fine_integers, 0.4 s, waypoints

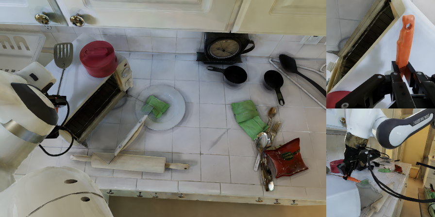R 590 333 249, 33 0 -94, 3 100 1, 14. Camera 261 16 887, 41 -3 -91, -8 -100 -1
59025,33339,24930,448,28026,124,1419

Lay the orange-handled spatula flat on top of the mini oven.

59491,33888,23192,627,27960,-130,0
